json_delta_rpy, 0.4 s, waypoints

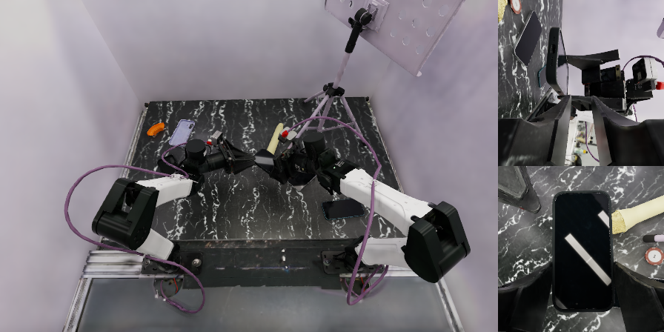R 291 -64 146, 49 68 -55, 74 -66 -15, 75. L 303 33 179, 40 -90 -15, 13 -10 99, 25. Camera -122 23 851, 51 2 -86, 0 -100 -2

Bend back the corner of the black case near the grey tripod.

{"right": {"position": {"x": -0.8, "y": -0.4, "z": -2.3}, "rotation": {"roll": -0.3, "pitch": 0.5, "yaw": -0.3}, "grip": 0.38}, "left": {"position": {"x": 6.7, "y": -8.9, "z": -5.2}, "rotation": {"roll": 1.3, "pitch": -1.7, "yaw": 0.4}}}
